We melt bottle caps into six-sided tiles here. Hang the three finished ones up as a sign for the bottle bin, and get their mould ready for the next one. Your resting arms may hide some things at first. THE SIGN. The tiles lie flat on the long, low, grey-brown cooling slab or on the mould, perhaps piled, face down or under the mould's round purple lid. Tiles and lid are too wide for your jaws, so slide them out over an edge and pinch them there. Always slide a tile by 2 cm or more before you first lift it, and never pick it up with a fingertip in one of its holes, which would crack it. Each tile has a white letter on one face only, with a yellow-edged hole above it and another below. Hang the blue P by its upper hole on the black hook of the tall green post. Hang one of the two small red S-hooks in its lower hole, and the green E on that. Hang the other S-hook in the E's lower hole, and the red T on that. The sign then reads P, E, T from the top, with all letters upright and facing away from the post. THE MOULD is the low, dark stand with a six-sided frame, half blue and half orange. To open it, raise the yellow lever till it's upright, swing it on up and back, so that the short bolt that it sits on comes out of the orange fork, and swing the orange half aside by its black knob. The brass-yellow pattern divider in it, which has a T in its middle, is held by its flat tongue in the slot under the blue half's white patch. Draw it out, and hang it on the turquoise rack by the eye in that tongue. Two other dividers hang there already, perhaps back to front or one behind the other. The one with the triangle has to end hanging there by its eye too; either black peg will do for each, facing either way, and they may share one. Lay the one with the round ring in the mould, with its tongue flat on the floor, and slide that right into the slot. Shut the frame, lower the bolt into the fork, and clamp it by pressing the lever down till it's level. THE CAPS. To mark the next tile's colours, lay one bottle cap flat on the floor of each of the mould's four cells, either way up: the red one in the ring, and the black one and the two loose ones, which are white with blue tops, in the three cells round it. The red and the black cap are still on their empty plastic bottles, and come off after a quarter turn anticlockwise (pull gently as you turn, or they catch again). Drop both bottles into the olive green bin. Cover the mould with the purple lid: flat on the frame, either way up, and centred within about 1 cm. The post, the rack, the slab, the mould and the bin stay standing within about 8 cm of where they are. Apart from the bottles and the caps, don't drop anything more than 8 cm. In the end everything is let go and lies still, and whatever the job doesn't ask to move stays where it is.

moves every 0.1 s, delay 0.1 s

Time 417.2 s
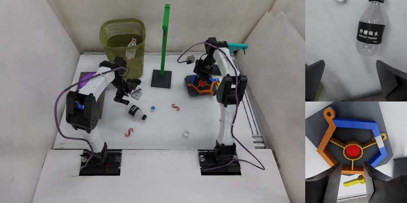C560 R576714415474596506532503595039 L471707377548587487451514414089

L499524475489508508500
L499523477489507507500
L498523477489506507500
L498523477489506507500
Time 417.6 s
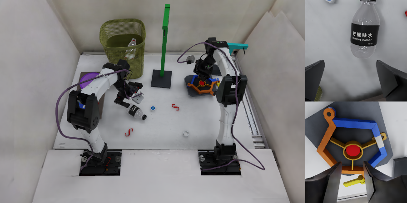C560 R576714415474596506532503595039 L471710375543589484446511417089

L498522477489506507500
L498519479489505505500
L498517480489504504500
L498515481489503503500
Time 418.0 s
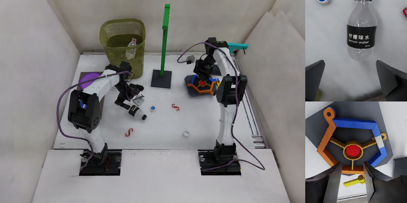C560 R576714415474596506532503595039 L471712374539590482443509418089

L498514481489503503500
L498514480489503503500
L498514480489502503500
L498512481489502503500
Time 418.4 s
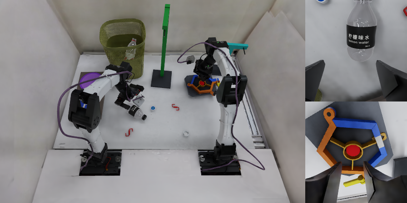C560 R576714415474596506532503595039 L471714374539590481443507419089

L498507484492501502500
L499501490495501501500
L499498494
L500498497
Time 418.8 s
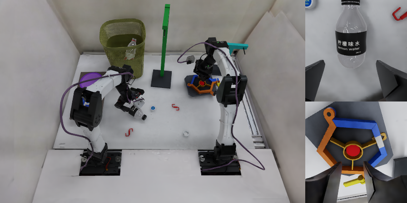C560 R576714415474596506532503595039 L470717370536589473441500419089

L501498499
L502498501
L502498502
L502498502
L501498502
L501498502
L501498502
L501498502
L501498502
L504503502
L506508503
L508513504
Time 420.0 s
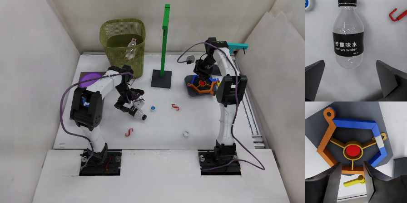C560 R576714415474596506532503595039 L471717369536589472441499419089

L509517504500501499500
L509524501
L509528498
L506524497
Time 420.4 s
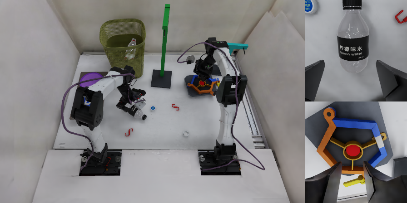C560 R576714415474596506532503595039 L473720369536589472439500421089

L507521498
L506519499
L506520498
L505518497499497501500
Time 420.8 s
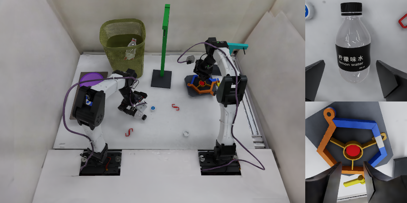C560 R576714415474596506532503595039 L475724368536589473438501421089

L504516499499497501500
L504515499499497501500
L503516498499497501500
L503518497498498501500
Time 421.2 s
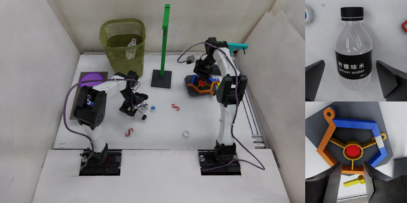C560 R576714415474596506532503595039 L476727368536589473439501421089

L503518497498498501500
L502515498
L502512498499497501500
L501509498499497501500
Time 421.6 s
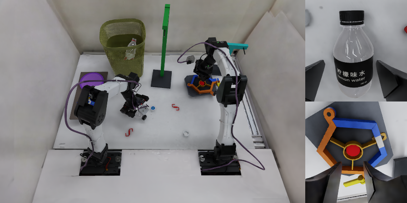C560 R576714415474596506532503595039 L477729367536589473438501421089

L500508499
L500507499
L499507499
L499506498
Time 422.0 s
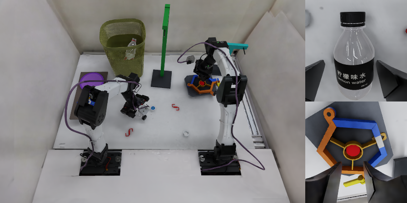C560 R576714415474596506532503595039 L477730368536589474439501420089

L499505499
L500503499
hold
hold
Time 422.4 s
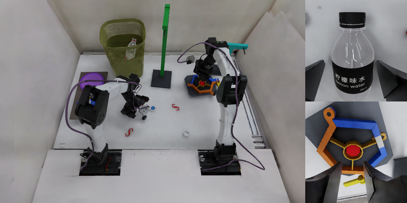C560 R576714415474596506532503595039 L477731367536589473441500419089

hold
L499500500500501500460
L499500500500501500460
L499500500500501500460
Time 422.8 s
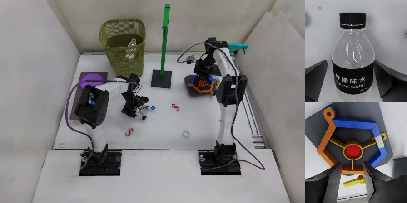C560 R576714415474596506532503595039 L477731367536589473441500419068

L500500500500501500460
L499500500499501500460
L499500500500501500460
hold
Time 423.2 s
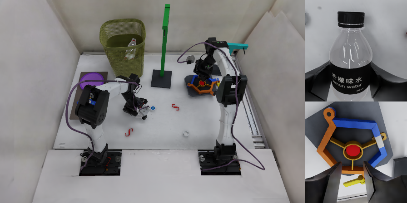C560 R576714415474596506532503595039 L477732367536589473441499420055

hold
hold
hold
hold
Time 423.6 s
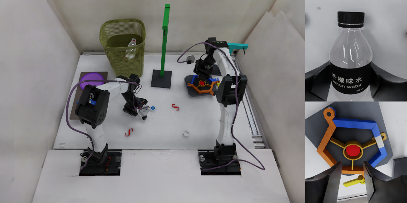C560 R576714415474596506532503595039 L477732367536589473440500420055

hold
hold
R496492491499508502500 L500490500
R491483482497515504500 L500482500
R487475474496522505500 L500473501
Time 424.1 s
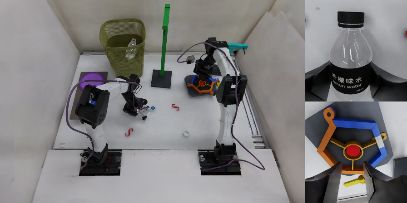C560 R576715414473596505536505593039 L476731366535589471440498420055

R484464469496527506500 L501465504
R483455468498529507500 L502461505503499499490
R481454467498530507500 L501462504503499499490
R478459466497529507500 L513469503502494493490
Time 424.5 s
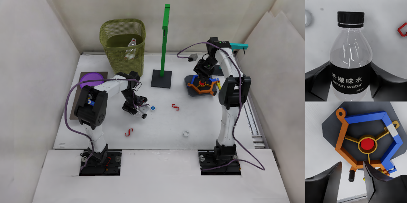C560 R574707406470595508558511581039 L477724367535589471440498420055

R477463465496529507500 L525476504502489486490
R477465465495529507500 L537480505503485480490
R479465465495530507500 L545482507504482476490
R480464465495530507500 L550484507504481474490
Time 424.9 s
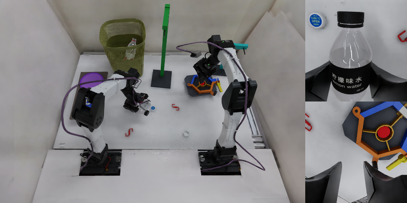C560 R568698397468594513576517562039 L482719367547585476448505415055

R480465463494530507500 L553484509504481473490
R480466462494530507500 L554482513504481472490
R480467461493530507500 L555479516505480471490
R481468461493530507505 L556476517506480470490
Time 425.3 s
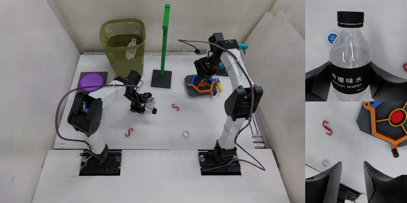C560 R563688389467592519589524539039 L493718367566574486465513407055

R482468461493530507505 L556474517506480470490
R482472462492530507500 L557471518507481469490
R483476462492531506500 L557468520508481468490
R482488466492531505505 L557466521508480467490
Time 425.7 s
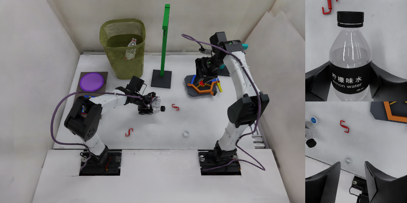C560 R556679380465591523594533513044 L504718367580560499485519403055

R481499469492531505505 L556462522509480467490
R484506477494527503500 L555459525510479467490
R486508487497524502500 L553459526510477467490
R489508495500521501500 L550464526509476468490
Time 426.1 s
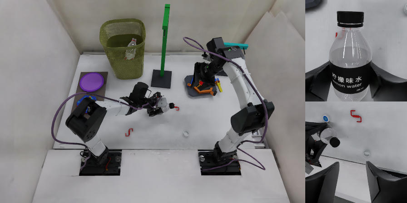C560 R550680371466591522592538487048 L517715368591540514505522403055

R490509497501520501500 L548464524508476468490
R494505499503515500500 L535463522508481473490
R497500501504510499500 L530459522508481473490
R500497503505506499500 L526459520508482474490
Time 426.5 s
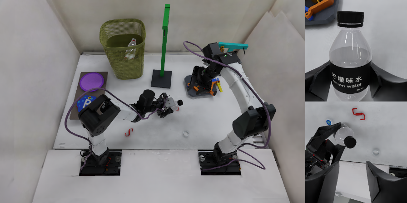C560 R547683369467591524588539473048 L528714371593525528523522405055

R502498502505504498500 L526463517507483475490
R502498501504502498500 L520468513506487479490
R503498500504502497500 L517465514506487480490
R502498499504501498500 L515461515507488480490
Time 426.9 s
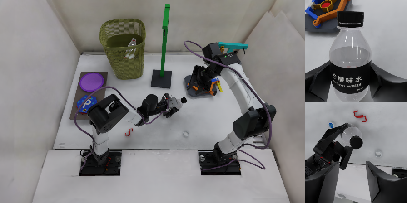C560 R547682370468591526587539472048 L533714372591515538535520408055

R501499499503501498500 L517462513507489480490
L518464511507491481490
L517462512507491481490
R500502502 L517459513507491481490
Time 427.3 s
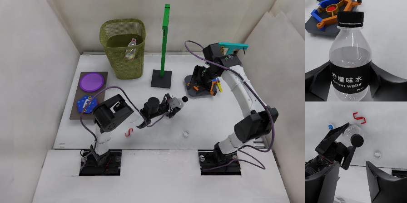C560 R547682370470591529588539472048 L535714373590510543541519411055

L516459512507491481490
L514461511507492482490
L510464509506494484490
L507465508505495486490
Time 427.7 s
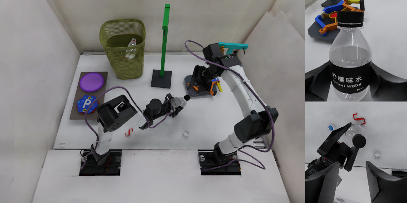C560 R547682370470591530588539472048 L538712373588505547545518413055

L506465508505496486490
L507465507505496487490
L507465507506496487490
L506468506506497488490
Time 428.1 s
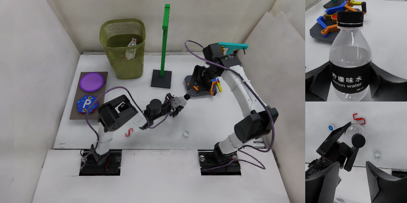C560 R547682370470591530588539472048 L538710374587501549548517414055

L504474504505498490490
L502483502503499493490
L501490501502500496490
L501495500
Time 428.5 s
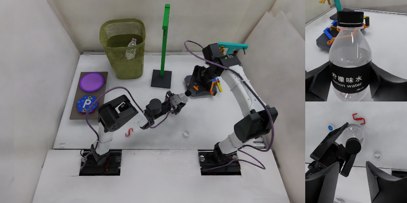C560 R547682370470591529588538472048 L539704375586492551551516416055

hold
hold
L500503500
L500503500
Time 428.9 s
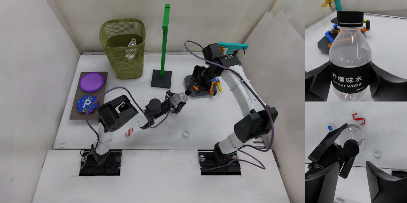C560 R547682370470591529588538472048 L539703376586491551551516416055

L500503500
L500503500
L500503500
L500503500
L500503500
L500502500
L500502500
hold
R499503504
R497506509501500501500
R496510510
R495512510
R496513507
R496510505
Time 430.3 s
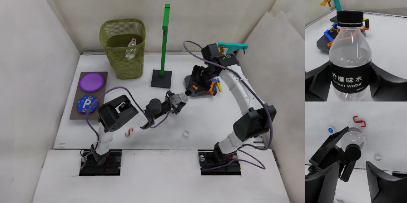C560 R546685372470591529588539472048 L540704375586492550551516415055

R496509505
R495509505
R495511504
R495512503
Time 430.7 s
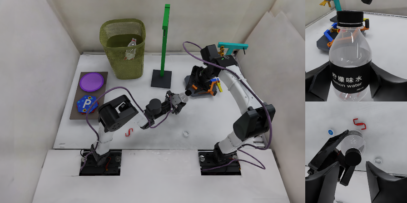C560 R546687374470590530588539472048 L540704375586492550551516415055

R495510503
R496506502
R496504502
R497504501
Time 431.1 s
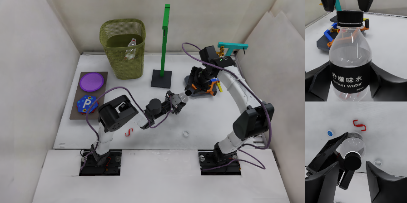C560 R546688374469590530588539472048 L540704375586492550551516415055

R497504500
R497504500
R498503499
R498502500
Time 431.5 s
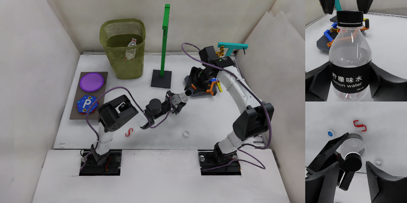C560 R545689374469590530588539472048 L540704375586492550551516415055

hold
hold
R500500500500500500487
R501500500500500499487
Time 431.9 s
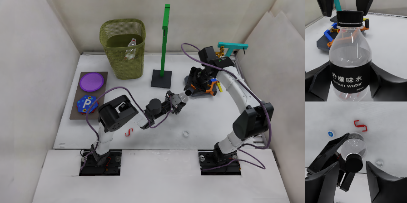C560 R545689374469590530588539472046 L540704375586492550551516415055

R501500499500500499490
hold
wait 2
R500500499500500500492
R500499499500500500492
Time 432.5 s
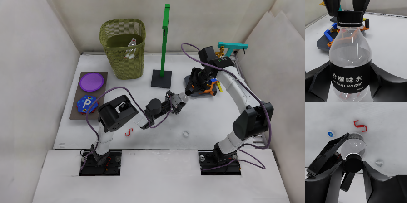C560 R545690374469590530588539472035 L540704375586492550551516415055

R500499499500500500494
hold
hold
hold
R499499499500500500487
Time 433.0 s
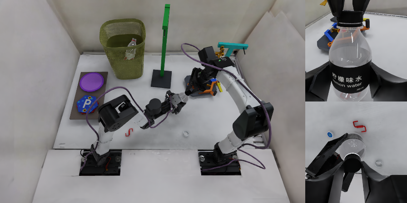C560 R545690374470590530588538472031 L539704376586492550551516415055

R499499499500500500487
R499499499500500500488
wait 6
R500497500503493501490 L500500498497507499490
R500495500506486502490 L500500498495514499490
R499494500508479502490 L500500496492520498490
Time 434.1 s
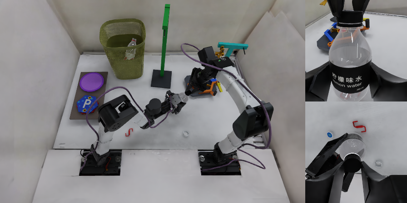C560 R545690374470591530588538473031 L539704376587492549550516415055

R499494500511475503490 L502500494490525498490
R500494499512472503490 L503500492488527498490
R501495498512471503490 L503501490487528499490
R500495497511471503490 L503502490487528499490
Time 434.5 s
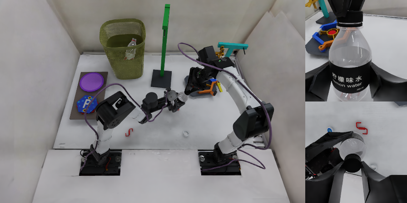C560 R544688375462587531591541497031 L540703376596493529529508405055

R500497497511471503490 L502503490486528499490
R500498497511471503490 L501504490486528499490
R500498497511471503490 L500504490485528499490
R500497497512471504490 L499504490485527499490
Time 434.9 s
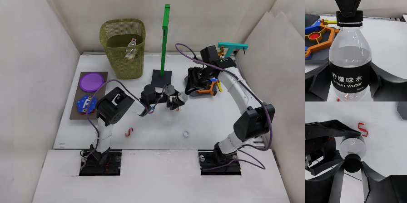C560 R544688375455584529589541519031 L541703376599493507507500400055

R500497497512472504490 L498503490485527500490
R499497497512472504490 L497503490485526500490
R499496498512472505490 L496502491486526500490
R500495498509478504490 L496502493488519501490
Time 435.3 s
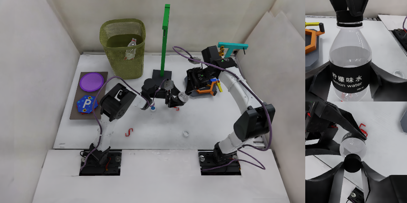C560 R544688374446581524579539547031 L542704374597490480479488403055

R501494498506485504490 L496501493491512501490
R502494498503491503490 L495500494493506502490
R503493500502495503490 L496501498495502502490
R505492502502497502490 L498501501497500501490
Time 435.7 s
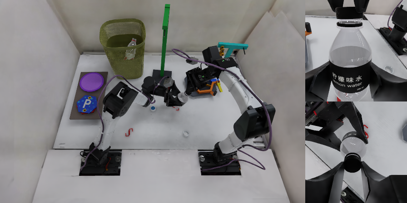C560 R543687373442579520573539557031 L541704373595489470469483406055

R505491503502498502490 L498501502497499501490
R508486505502499502490 L499501502497499501490
R510483505 L499502502497499501490
R511482505 L499502501
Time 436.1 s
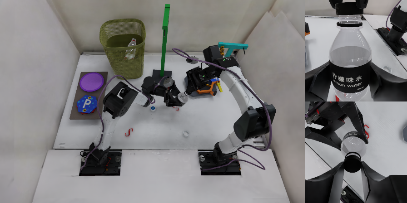C560 R544685373441578521572539558031 L541704372595489470469482407055

R510485505 L500502501
R509490504 L500502501
R509492504 L500502501
R509491505 L500502501
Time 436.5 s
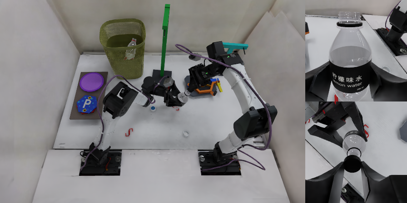C560 R546681373441578521572539558031 L541704372595489470469481407055

R509490506 L500502501
R508492506 L500502501
R506495505 L500502501
R505498504 L500502500
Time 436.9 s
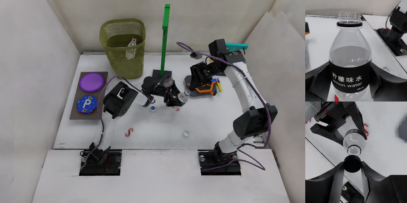C560 R547678373441578521572539558031 L541704373595489471469481407055

R505498505 L500502500
R505498506 L500502500
R505498507 L500502500
R504499506 L500502500
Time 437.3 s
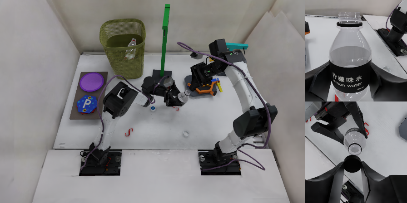C560 R547678374441578521572539558031 L541704373595489471469481407055

R502499504
hold
hold
hold
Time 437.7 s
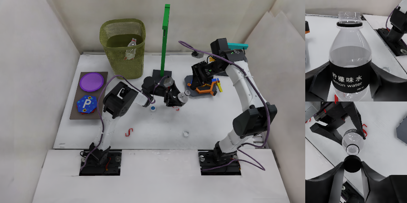C560 R548678375440577521571539559030 L541704373595489471469480407055

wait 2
R509510508500502496490 L486496505
R518519517500504493490 L473492511
R526527524500506491490 L461488515
R524525522501505491490 L466488509
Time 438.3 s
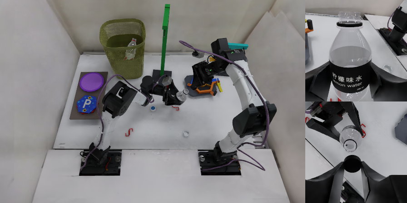C560 R551681377442579521573539557030 L536704378596489474473479406055

R526527524502506489490 L470478504503499500490
R527529525502505488490 L473468502504497500490
R531535528501507486490 L472459502506495500490
R527532523501506488490 L477461504507496499490
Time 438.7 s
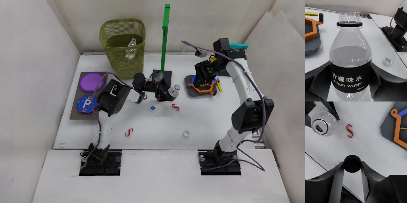C560 R557687384449582524578533553030 L528700382597490479477478405055

R528532523501506488490 L480469506506495500490
R529530524502506487490 L485479503503496501490
R533533528502507486490 L487483500501496502490
R528530524501506488490 L490483499502497501490
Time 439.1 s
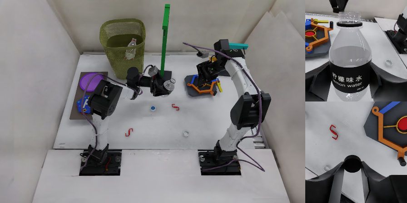C560 R564694390457586526583526549030 L522693386598491485483482403055

R529530524501506488490 L490479501503495500490
R530529524502506487490 L488478504503494500490
R533531528502507486490 L486477505503493501490
R529526523502506488490 L488478503503494501490
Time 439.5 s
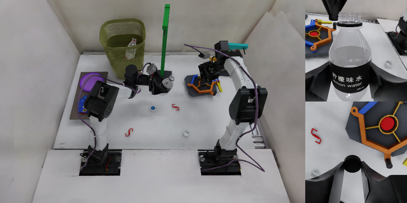C560 R571703396466590527587520544030 L519689388599492489488482402055

R529526524502506487490 L484472506504492501490
R529523525503506487490 L480468510505489501490
R531525529504507486490 L475462514505487501490
R527520525504506488490 L479467511505489501490
